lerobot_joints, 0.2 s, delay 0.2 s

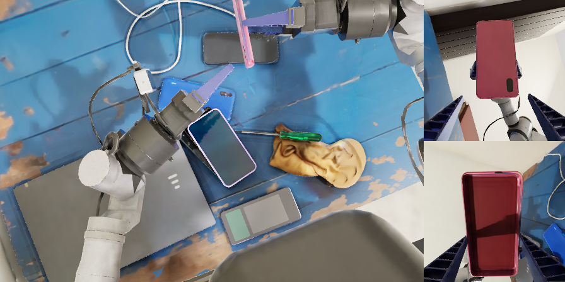R joints -32 -40 4 -59 -129 79 -111, 461 -160 249, 36 93 -3, 24 -13 -96, 81. L joints -23 14 -24 -75 134 46 126, 406 -102 224, 38 -90 21, -24 13 96, 102. Camera 180 19 997, 15 -6 -99, -38 -93 0
{"right_j1.pos": -32.1, "right_j2.pos": -40.2, "right_j3.pos": 4.1, "right_j4.pos": -59.3, "right_j5.pos": -128.6, "right_j6.pos": 78.9, "right_j7.pos": -111.2, "right_grip.pos": 78, "left_j1.pos": -22.8, "left_j2.pos": 13.7, "left_j3.pos": -24.4, "left_j4.pos": -74.7, "left_j5.pos": 133.7, "left_j6.pos": 46.3, "left_j7.pos": 126.1, "left_grip.pos": 98}

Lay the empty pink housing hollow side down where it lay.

{"right_j1.pos": -32.1, "right_j2.pos": -40.2, "right_j3.pos": 4.1, "right_j4.pos": -59.3, "right_j5.pos": -128.6, "right_j6.pos": 78.9, "right_j7.pos": -111.2, "right_grip.pos": 39, "left_j1.pos": -25.1, "left_j2.pos": 12.4, "left_j3.pos": -24.8, "left_j4.pos": -73.1, "left_j5.pos": 133.4, "left_j6.pos": 45.3, "left_j7.pos": 125.7, "left_grip.pos": 99}
